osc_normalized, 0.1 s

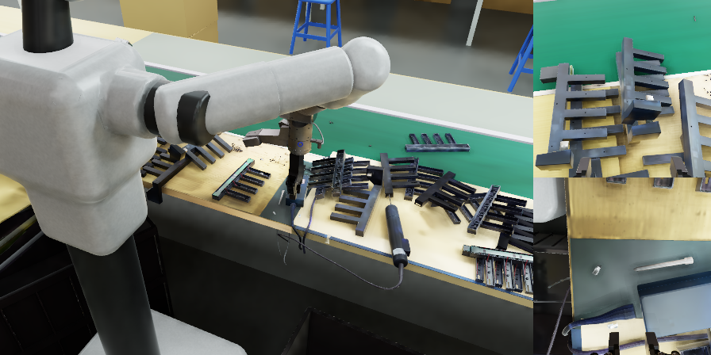R 407 -270 64, 0 0 -100, 100 2 0, 22. L 465 237 194, 81 -11 -58, -14 -99 -1, 70. Camera -500 -600 836, 73 33 -60, 41 -91 0

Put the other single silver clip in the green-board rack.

[-0.009, -0.017, 0.004, -0.001, -0.006, 0.083, 0.38, 0.000, 0.000, 0.000, 0.000, 0.000, 0.000, -1.00]
